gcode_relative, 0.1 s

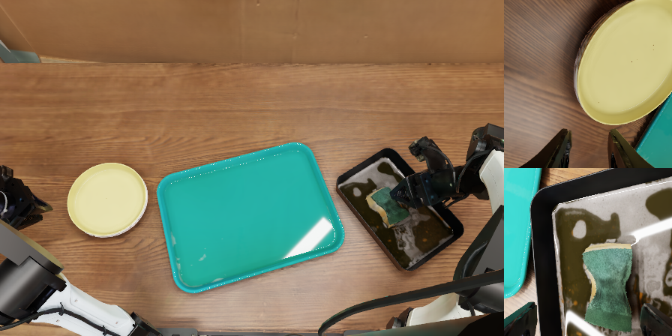R 318 -297 113, 21 46 -86, 43 -83 -34, 65. L 251 481 138, 23 -29 -93, 61 -70 37, 26. Camera -22 30 915, 44 1 -90, 1 -100 -1

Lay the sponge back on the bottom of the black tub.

T1 G91 G1 X0.0 Y-0.7 Z0.3 A0.0 B0.0 C0.0 S66.1
T2 G91 G1 X-0.3 Y-3.7 Z-7.2 A-1.1 B0.8 C-0.1 S25.7
